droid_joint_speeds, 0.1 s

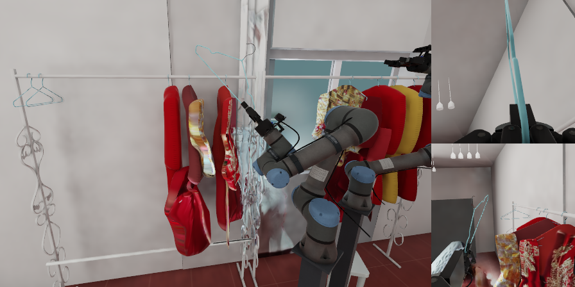R joints -63 -24 -86 -61 111 4, -5 -327 1899, 66 74 14, 75 -66 -3, 87. L joints -38 -74 -136 78 72 -2, 365 396 1692, 64 30 71, 61 -76 -23, 5. Camera -255 1110 1781, 72 -63 -28, -66 -75 0

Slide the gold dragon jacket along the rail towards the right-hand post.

[0.00, 0.00, 0.00, 0.00, 0.00, 0.00, 0.00, -0.09, -0.01, -0.01, -0.01, 0.06, 0.04, 1.00]
